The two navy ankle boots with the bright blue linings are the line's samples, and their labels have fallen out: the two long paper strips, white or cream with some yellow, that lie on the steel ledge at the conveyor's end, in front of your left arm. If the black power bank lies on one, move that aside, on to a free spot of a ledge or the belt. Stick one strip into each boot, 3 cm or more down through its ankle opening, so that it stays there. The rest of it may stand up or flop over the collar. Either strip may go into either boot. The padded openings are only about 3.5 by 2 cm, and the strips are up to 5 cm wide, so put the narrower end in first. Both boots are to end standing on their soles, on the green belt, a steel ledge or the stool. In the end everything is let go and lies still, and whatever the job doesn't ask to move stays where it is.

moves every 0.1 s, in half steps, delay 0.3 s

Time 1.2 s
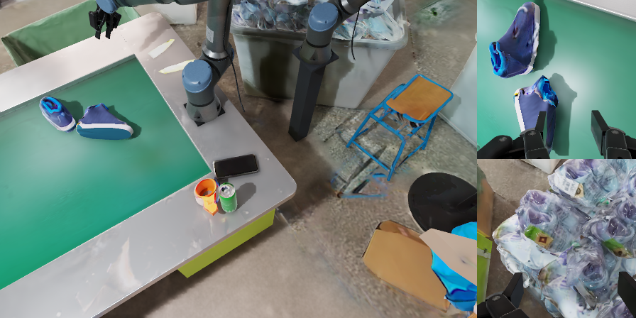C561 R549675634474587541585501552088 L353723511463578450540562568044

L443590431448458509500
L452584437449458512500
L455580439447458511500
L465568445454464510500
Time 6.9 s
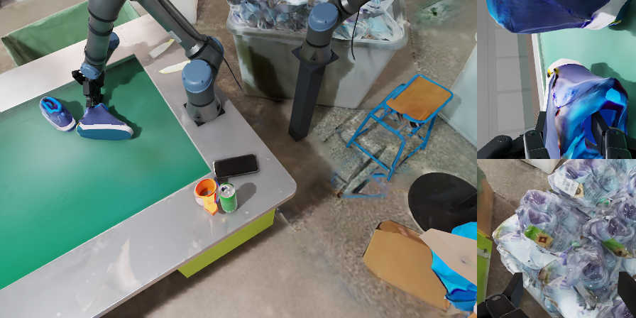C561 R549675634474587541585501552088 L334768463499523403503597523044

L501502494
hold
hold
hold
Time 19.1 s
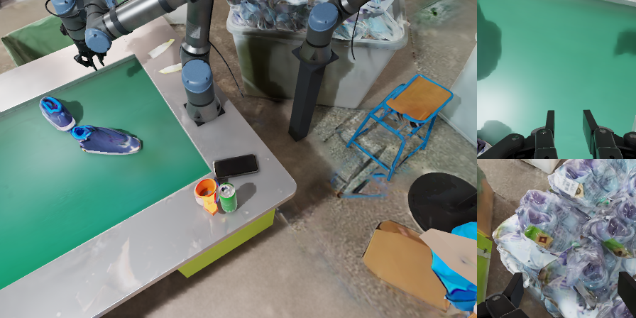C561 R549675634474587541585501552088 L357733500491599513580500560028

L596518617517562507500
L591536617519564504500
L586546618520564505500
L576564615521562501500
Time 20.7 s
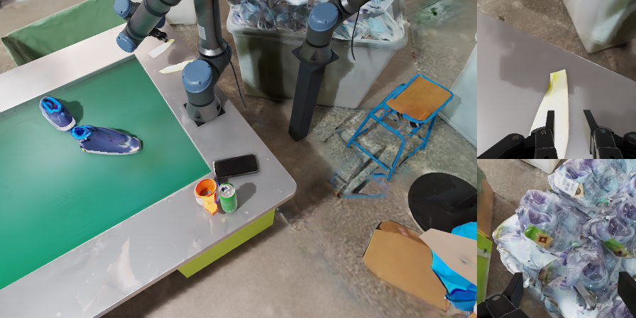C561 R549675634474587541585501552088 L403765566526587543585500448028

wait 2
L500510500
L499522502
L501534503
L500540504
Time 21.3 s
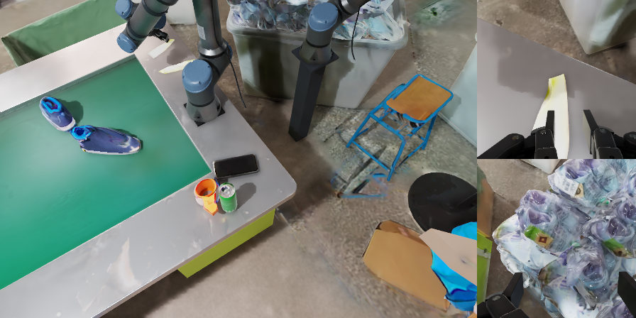C561 R549675634474587541585501552088 L403766567527586543585500447028

L501536505
L500530504
L501520503
L502514501
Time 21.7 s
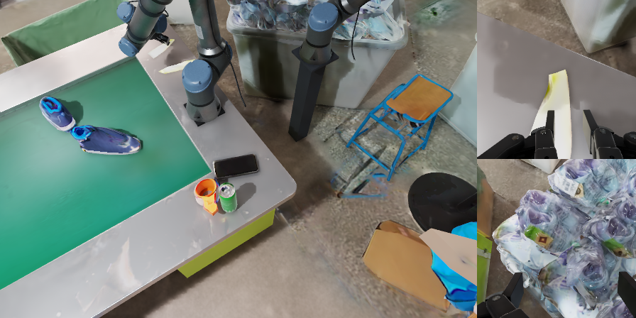C561 R549675634474587541585501552088 L403773568527586543585500447028

L502506501
hold
hold
hold
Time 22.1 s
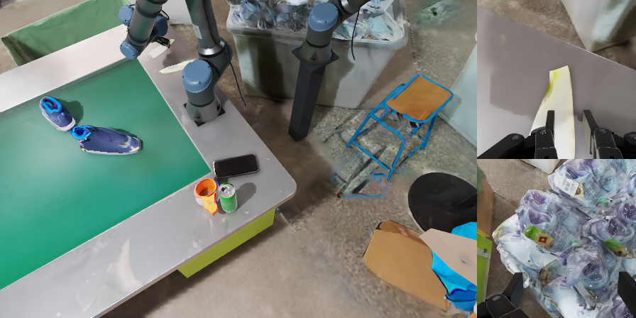C561 R549675634474587541585501552088 L403775568527586543585500447028

L500502500
L500504500
L500506500
L500506500
L500506500500498500500
L500506500
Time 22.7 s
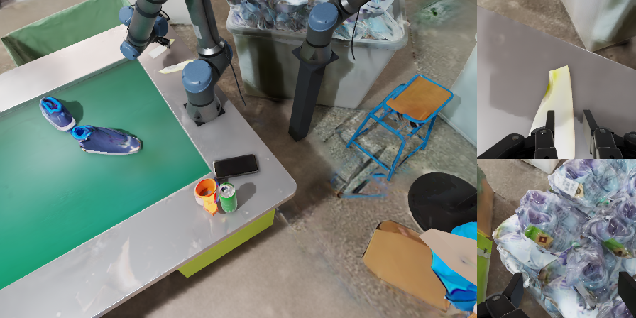C561 R549675634474587541585501552088 L403776568527586543585500447028

L500506500
L500506500
L500506500
L500500500
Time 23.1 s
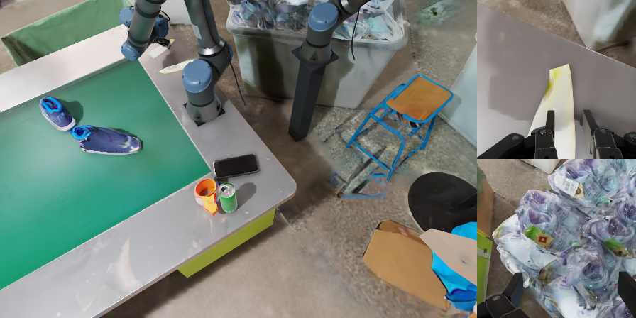C561 R549675634474587541585501552088 L403777568526586543585500448028

L500500500
L501498498
hold
hold
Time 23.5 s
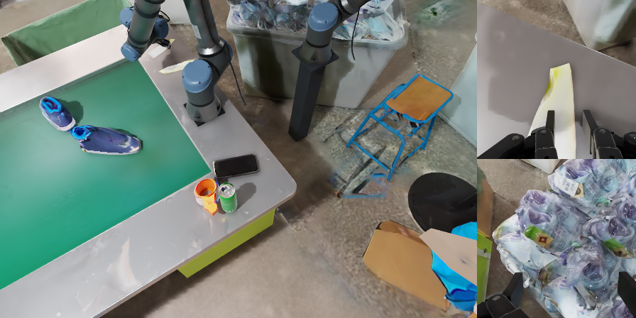C561 R549675634474587541585501552088 L403777568526586543585500448028

L500500500500500500472
L500498500500500500472
L500498500500500500473
L499500497500500500486
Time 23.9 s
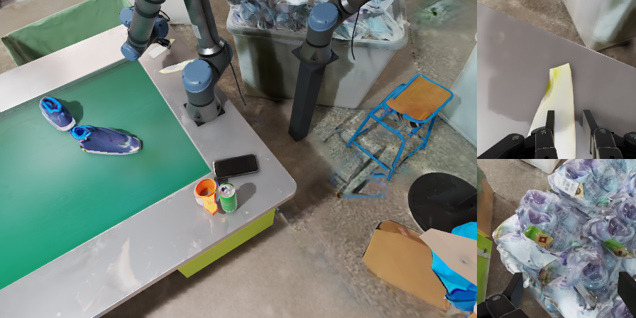C561 R549675634474587541585501552088 L403777568526586543585500448021

L498500499500500500492
L500500500500500500492
L500500500500500500492
hold
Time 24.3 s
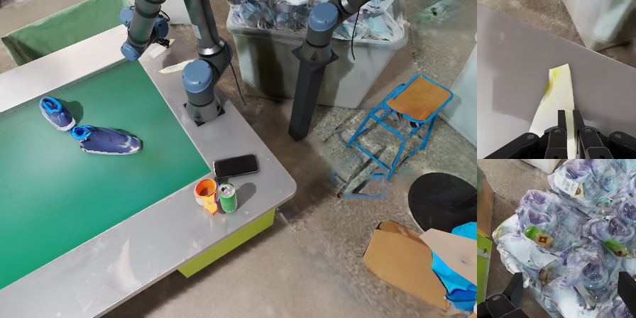C561 R549675634474587541585501552088 L403776568526586543585500448009

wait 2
L502488501
L501476503500502500492
L503446506500504500492
L506426510499508502492
L499394509498514503492
L493376508496518502492
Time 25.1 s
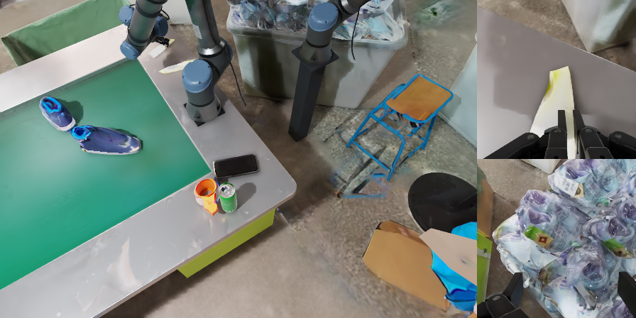C561 R549675634474587541585501552088 L403771569527586543585500447009

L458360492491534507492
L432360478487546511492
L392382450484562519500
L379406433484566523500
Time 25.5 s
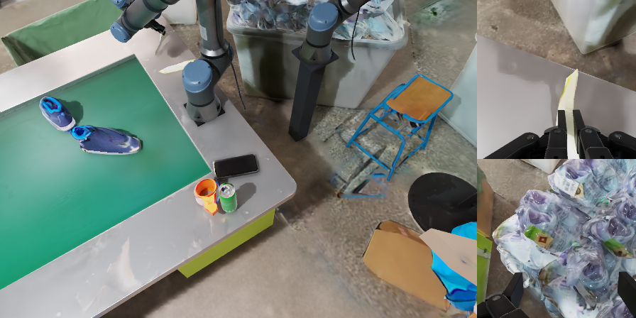C561 R549675634474587541585501552088 L402751569530588537578500438001

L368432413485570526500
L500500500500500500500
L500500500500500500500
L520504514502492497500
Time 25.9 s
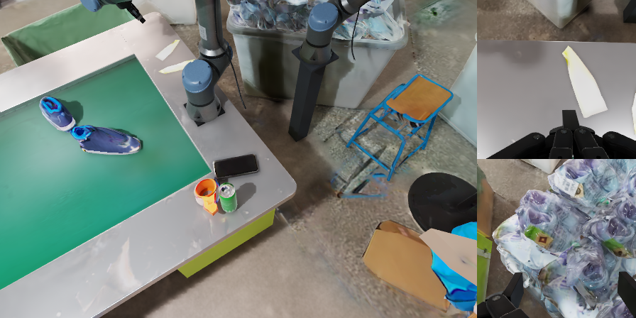C561 R549675634474587541585501552088 L379732558528595515545501411001

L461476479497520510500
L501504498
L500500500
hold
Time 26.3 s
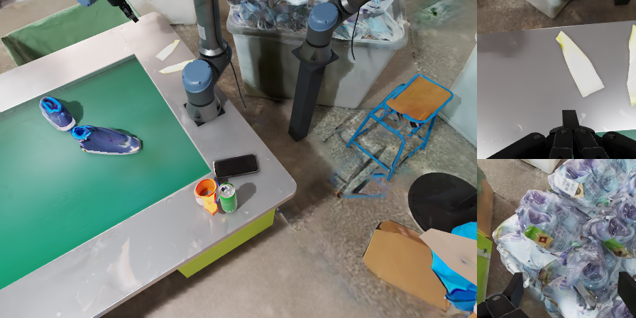C561 R549675634474587541585501552088 L381732558528595516547501412001

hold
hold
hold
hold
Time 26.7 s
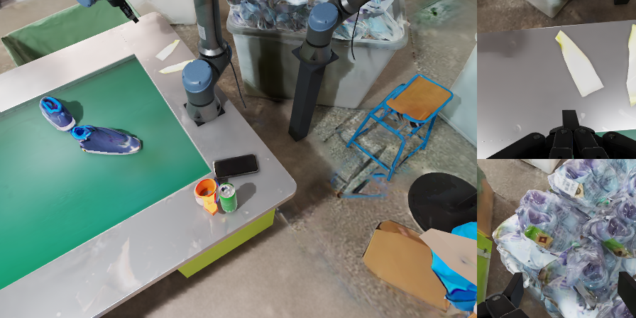C561 R549675634474587541585501552088 L381732558528595516547501412001

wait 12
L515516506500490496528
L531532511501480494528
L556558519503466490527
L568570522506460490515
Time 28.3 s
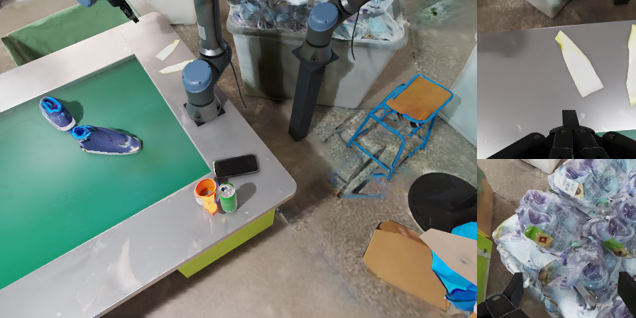C561 R549675634474587541585501552088 L382734559529594517549500413007

L585586522510450487500
L589594522512444488500
L588590517511446490500
L578582514511452490500
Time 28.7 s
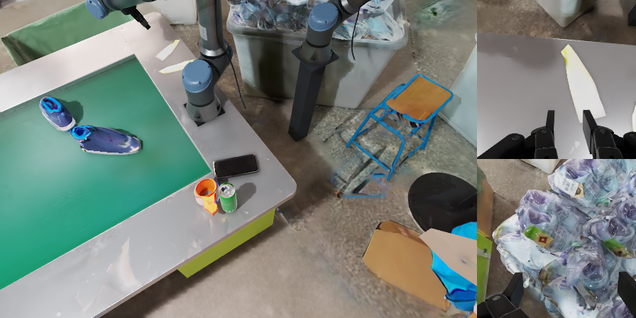C561 R549675634474587541585501552088 L393745562529592526567500426028

L560562508509462493500
L550554506508468495500
L532536505505478499500
L526528504504484498500
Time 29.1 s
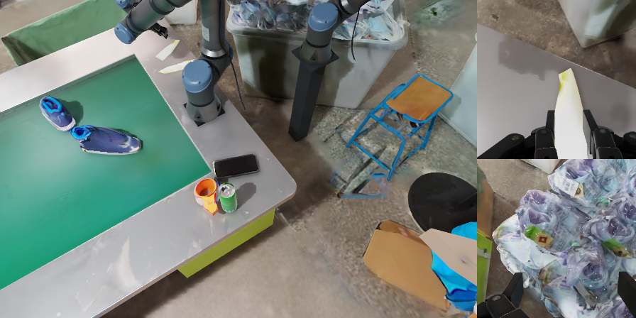C561 R549675634474587541585501552088 L408761565524588541587499451028

L511512502504492498500
L506506501
hold
hold
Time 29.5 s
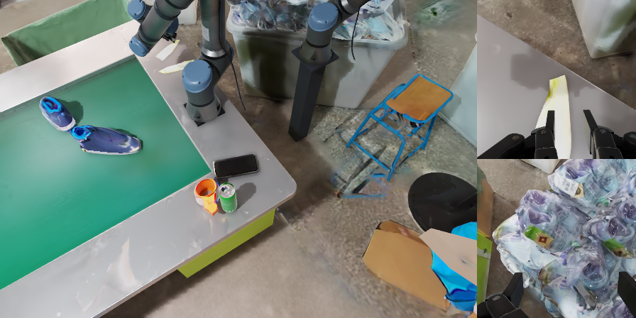C561 R549675634474587541585501552088 L413766565520587546592499461028

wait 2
L500510500
L499520502
L497534501
L496538502
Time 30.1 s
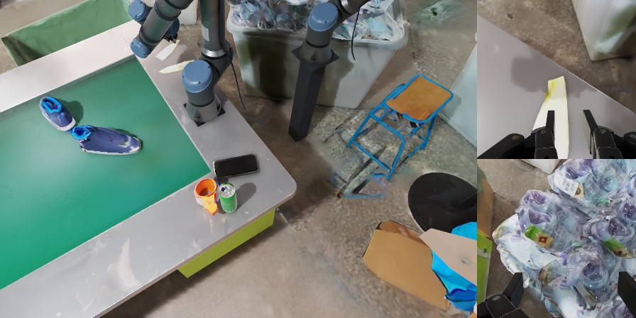C561 R549675634474587541585501552088 L412766565520586546592499461028

L499536502
L499528502
L499520502
L499514502
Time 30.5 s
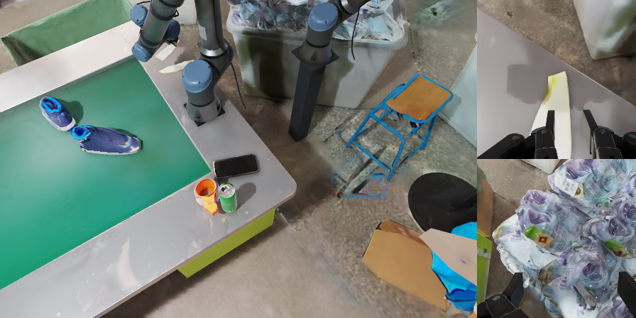C561 R549675634474587541585501552088 L412773566520586546592499461028

L500508500
hold
hold
hold
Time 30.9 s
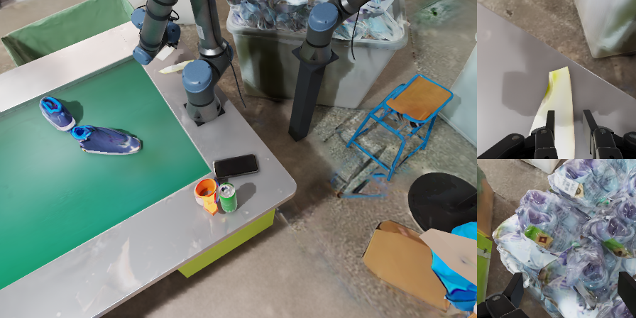C561 R549675634474587541585501552088 L412776566520586546592499461028

hold
L499502502
L497504501
L500504500
L500504500499498502500
L500504500
L500506500
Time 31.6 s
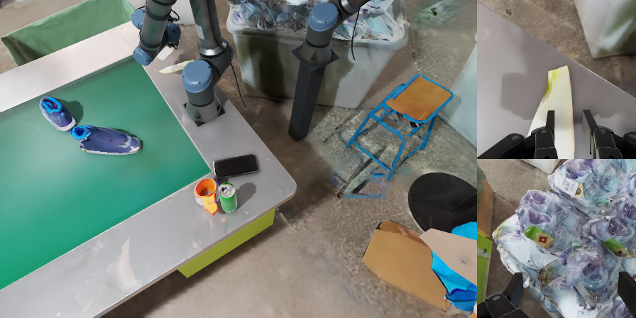C561 R549675634474587541585501552088 L412776566520586546592499461028

L500506500
L500500500
L500500500
L501498498
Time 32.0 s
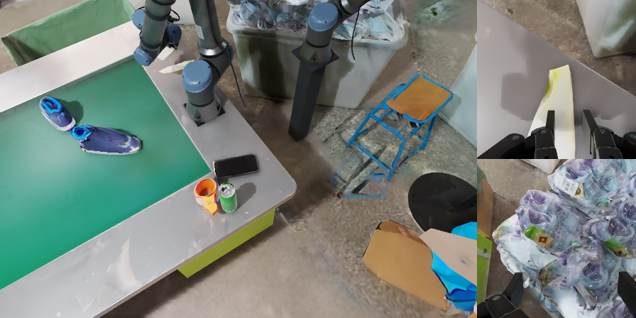C561 R549675634474587541585501552088 L412777566519586546592500462028

hold
hold
L500500500500500500472
L500498500500500500472
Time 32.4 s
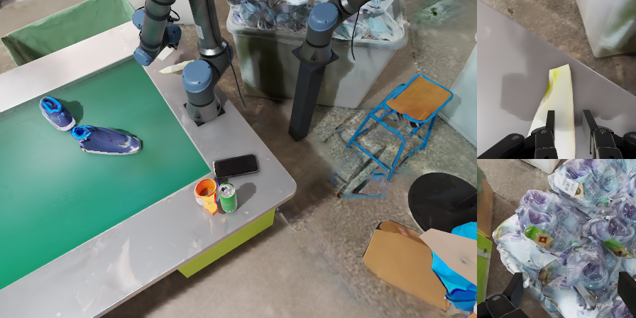C561 R549675634474587541585501552088 L412777566519587546592500462028

L500498500500500500473
L501500498500500500487
L500500500500500500492
L500500500500500500492
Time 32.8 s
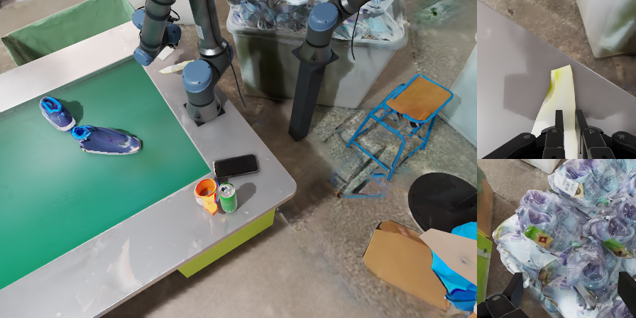C561 R549675634474587541585501552088 L412776566519587546592500462009

L500500500500500500492
hold
L499488502
L501476503500496500492
L502448508500494500492
L504430509500490500492
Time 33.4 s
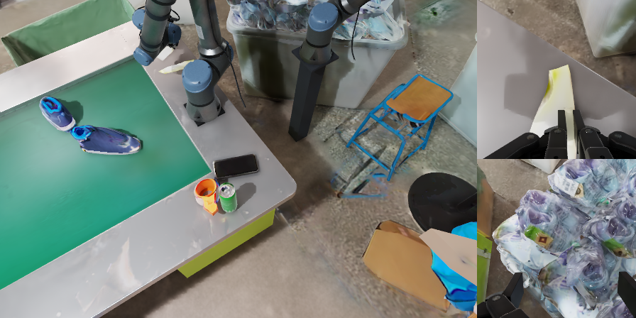C561 R549675634474587541585501552088 L412776566519587546592500462009

L496400511499484502492
L489384510496476502492
L457368502489454503492
L431366492485438503492
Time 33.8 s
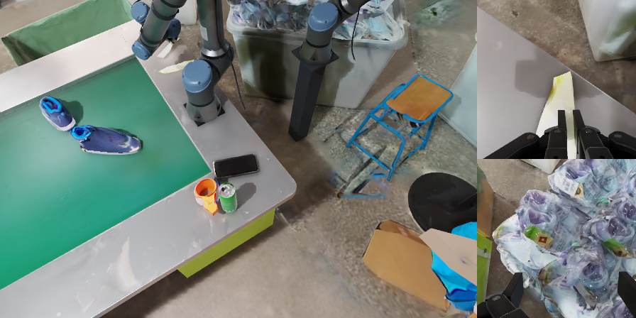C561 R549675634474587541585501552088 L412762568515587547595500470009

L403388475481424500492
L397410467479424499492
L390436454479420497492
L388444446478420494492
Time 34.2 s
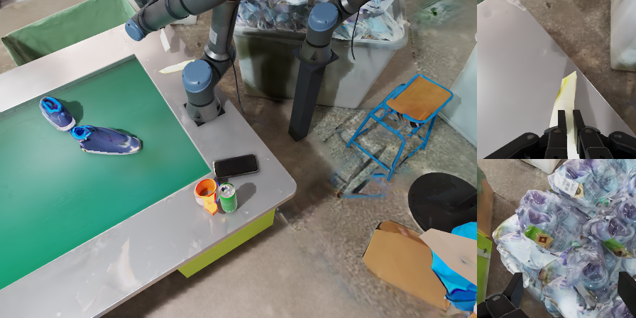C561 R549675634474587541585501552088 L399740565497591541600500508009

L390456435480420491492
L390458430482420487492
L396462425483420485492
L399464419484422484492
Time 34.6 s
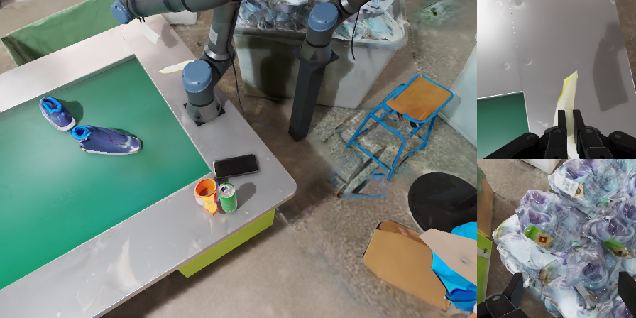C561 R549675634474587541585501552088 L378730555485596523583500556009

L404468415484422479492
L405472414488422477492
L407476410490422473492
L409480407493424473492
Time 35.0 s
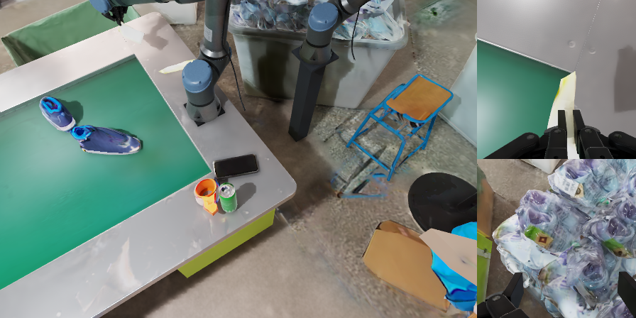C561 R549675634474587541585501552088 L362724542487599507552500586009

L411486403496424467492
L414490402501424466492
L417494400507424465492
L420496399510426467492
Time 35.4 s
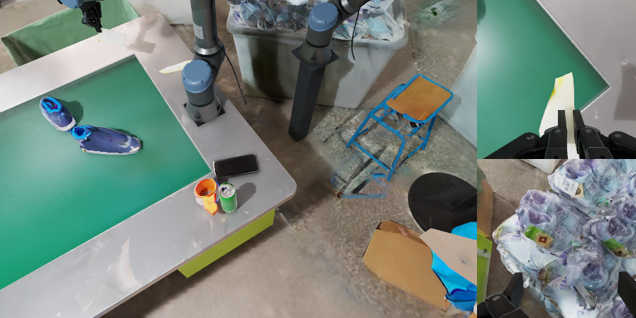C561 R549675634474587541585501552088 L346720526504600500505500600009

L424500397517426468492
L427504396521428468492
L431506392526428471492
L433506389528428472492
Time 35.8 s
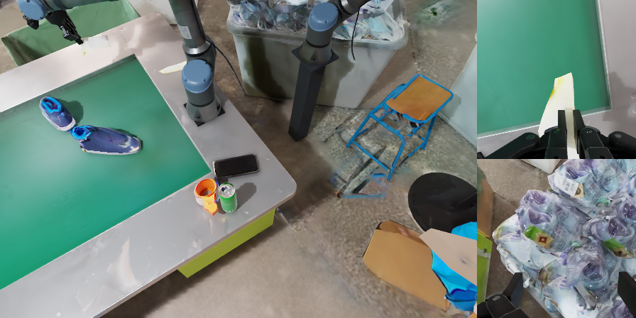C561 R549675634474587541585501552088 L331719507523596512458498591009

L439506383531426479492
L441506379533426483492
L451506387534432490492
L456504393532438493492
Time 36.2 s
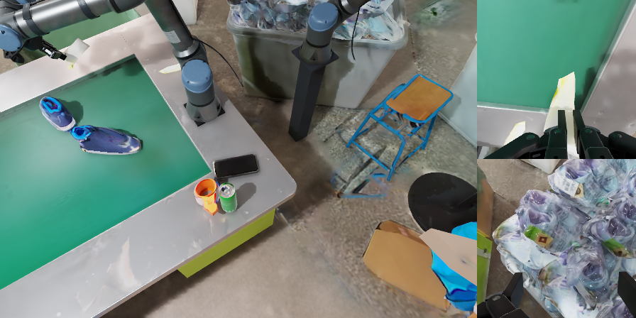C561 R549675634474587541585501552088 L317720484526586545418495557009

L467504406527446497492
L473504412526452499492
L479504429521462501492
L483504439518468501492
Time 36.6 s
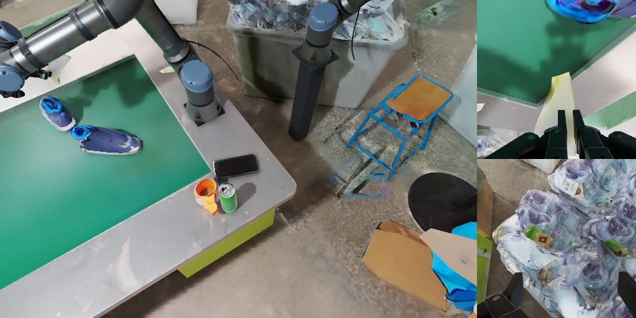C561 R549675634474587541585501552088 L310721465507574567403491520009

L489504456512476503492
L492504463511480502492
L495502481506490501492
L498498492
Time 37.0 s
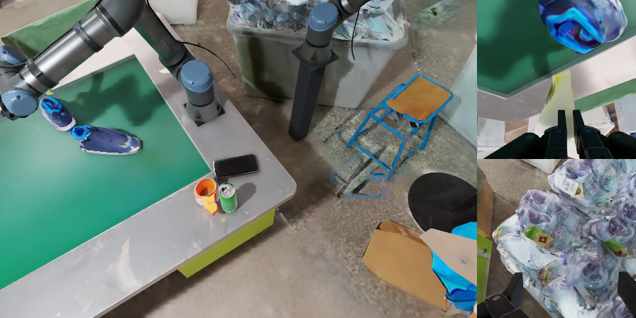C561 R549675634474587541585501552088 L307722455492566574401489500009

hold
hold
hold
hold
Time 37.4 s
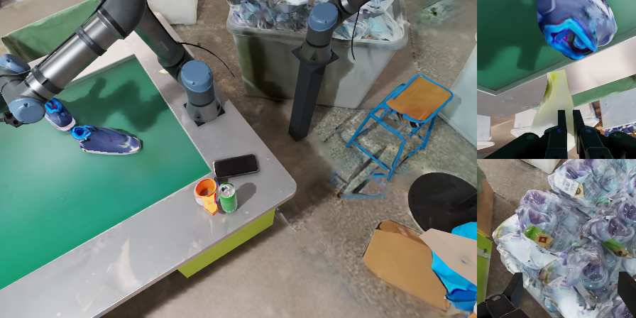C561 R549675634474587541585501552088 L307722453490565575401488497009

hold
hold
hold
hold
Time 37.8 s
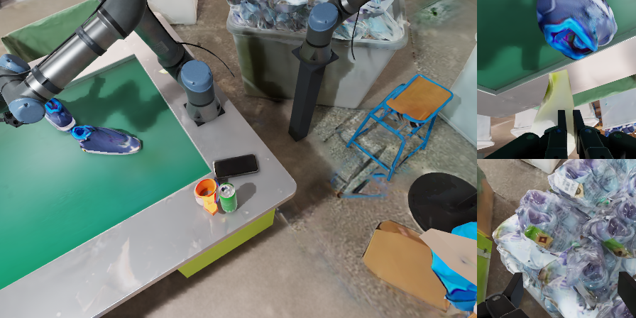C561 R549675634474587541585501552088 L307722453490565575401488497009

hold
hold
hold
hold
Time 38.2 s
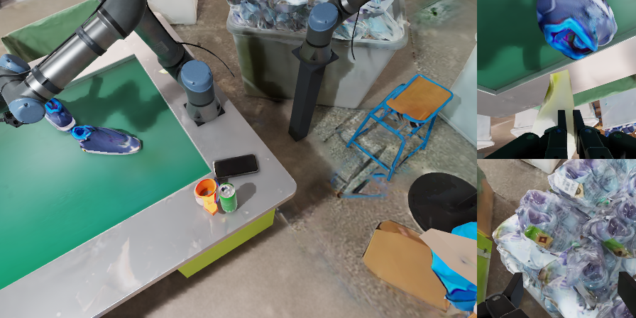C561 R549675634474587541585501552088 L307722453490565575401488497009

hold
hold
hold
hold
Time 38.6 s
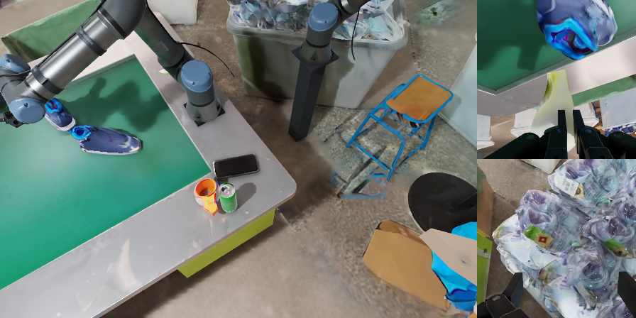C561 R549675634474587541585501552088 L307722453490565575401488497009

hold
hold
hold
hold
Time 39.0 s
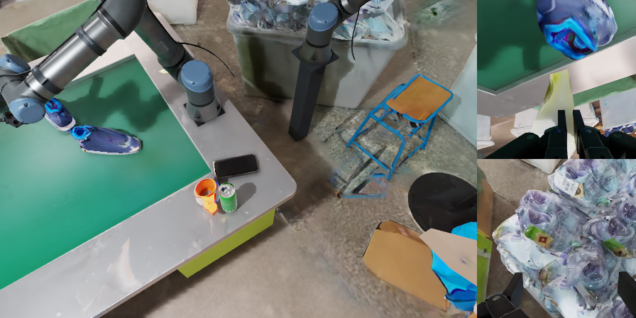C561 R549675634474587541585501552088 L307722453490565575401488497009

hold
hold
hold
hold
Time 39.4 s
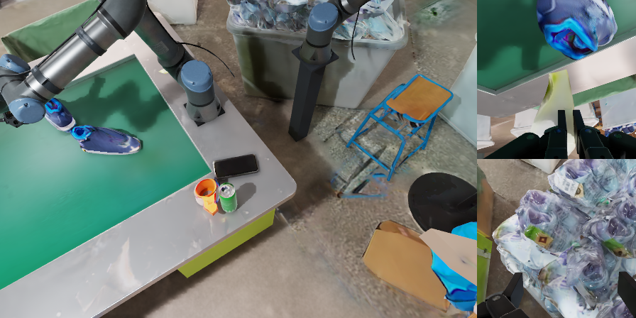C561 R549675634474587541585501552088 L307722453490565575401488497009

hold
hold
hold
hold
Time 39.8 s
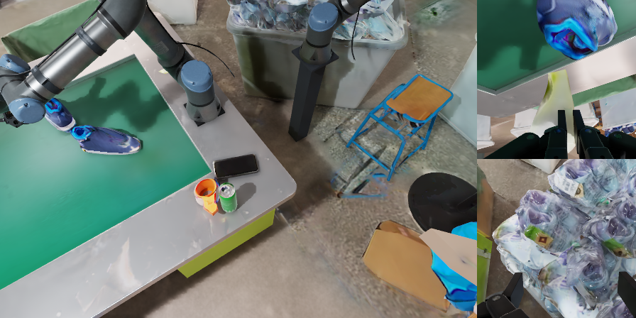C561 R549675634474587541585501552088 L307722453490565575401488497009

hold
hold
hold
hold
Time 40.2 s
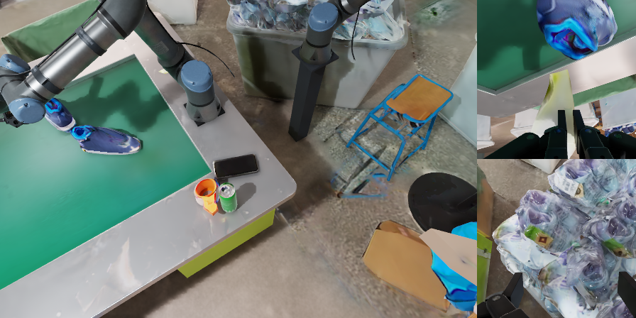C561 R549675634474587541585501552088 L307722453490565575401488497009

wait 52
L498508511
L496514519500502500492
L491532527500504500492
L489542526500506500492
L487550518
